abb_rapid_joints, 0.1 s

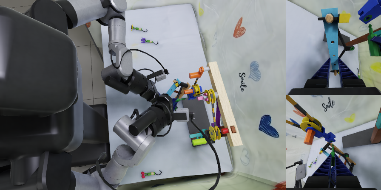R joints -23 -19 25 -133 -19 81 -34, 411 -6 239, 68 45 -57, 7 -82 -56, 12. L joints -52 48 -76 -131 4 75 -30, 371 31 144, 69 -27 -67, 12 -87 48, 26. Camera 254 -169 970, 3 27 -96, 99 -12 0
T_ROB_R: MoveAbsJ [-23.1,-18.8,24.5,-133.5,-18.8,80.7,-33.9], vmax, fine, tool0;
T_ROB_R: g_MoveTo 12.3;
T_ROB_L: MoveAbsJ [-52.2,47.8,-76.3,-130.7,4.4,75.3,-30.4], vmax, fine, tool0;
T_ROB_L: g_MoveTo 25.9;

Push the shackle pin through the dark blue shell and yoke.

T_ROB_R: MoveAbsJ [-26.7,-17.4,23.6,-131.6,-20.6,84.0,-32.9], vmax, fine, tool0;
T_ROB_R: g_MoveTo 0.0;
T_ROB_L: MoveAbsJ [-43.7,43.6,-77.0,-126.2,-13.4,73.1,-41.0], vmax, fine, tool0;
T_ROB_L: g_MoveTo 11.6;
